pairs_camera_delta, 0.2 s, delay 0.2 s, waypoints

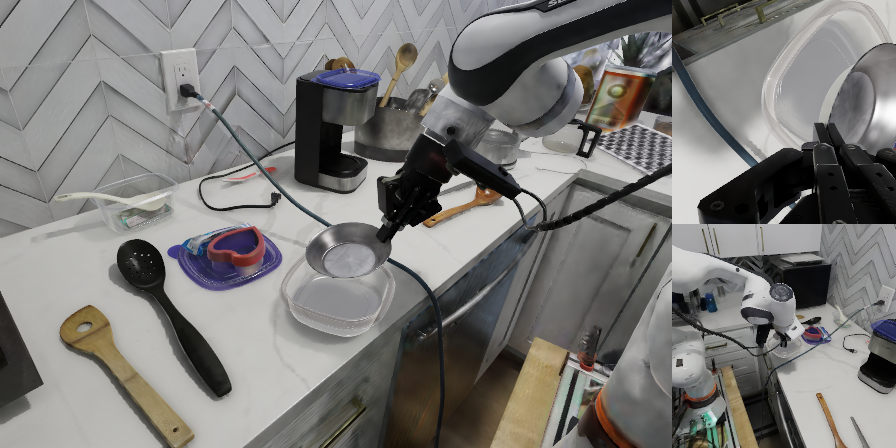R 79 17 661, -49 83 28, -77 -26 -58, 3. Camera 476, 6 -85 -53

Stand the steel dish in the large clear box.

position x=-14 y=+8 z=-16 rotation rx=+0.4 ry=-0.2 rz=+1.5 grip=-3
